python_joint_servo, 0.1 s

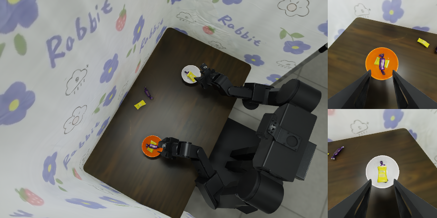R joints -4 18 20 -116 -2 -39 71, 409 -244 112, 72 -18 -67, -25 -97 -1, 50. L joints 6 -13 -26 114 -8 44 -75, 408 209 108, 71 22 -67, 30 -95 1, 49. Camera 353 290 1291, 11 -22 -97, -88 -48 1
right.servo_j([-0.077, 0.316, 0.348, -2.027, -0.027, -0.680, 1.240])
right.gripper.move(0.050)
left.servo_j([0.112, -0.231, -0.457, 1.986, -0.138, 0.772, -1.301])
left.gripper.move(0.049)

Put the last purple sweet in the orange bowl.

finish()
